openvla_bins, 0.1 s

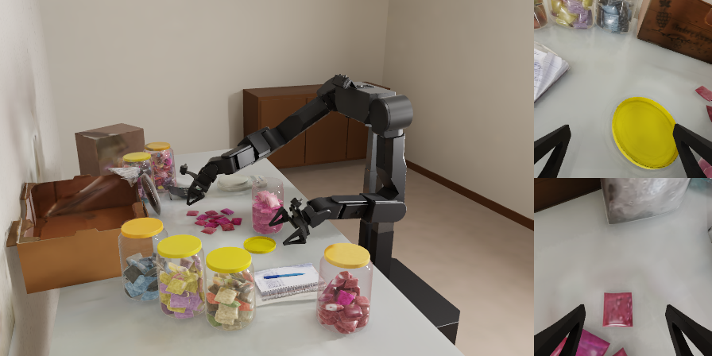R -304 84 1940, -57 77 30, 5 -34 94, 78. L 41 187 1649, -86 47 -20, -46 -54 70, 99. Camera 809, 0 -94 -34

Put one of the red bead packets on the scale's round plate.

127 132 130 128 128 127 197 128 128 128 128 128 128 253
